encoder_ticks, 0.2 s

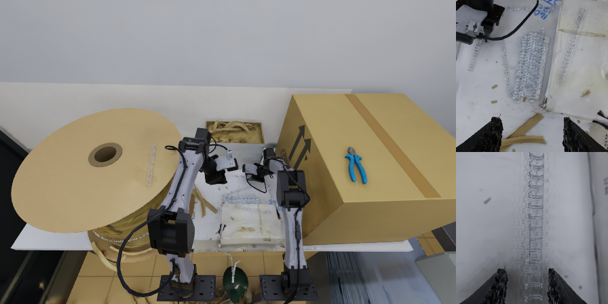R joints 2 149 111 -37 -31 -85, 533 -91 18, 22 51 -83, 97 -6 21, 32. L joints -8 102 103 -79 29 69, 348 61 302, 11 -50 -86, -99 -17 -2, 45. Camera -72 57 959, 64 -2 -76, 0 -100 2
2065,3744,3314,1629,1699,1085,32,1960,3206,3217,1149,2381,2834,45

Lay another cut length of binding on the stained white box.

2064,3752,3313,1638,1703,1086,32,1968,3234,3229,1143,2367,2833,46
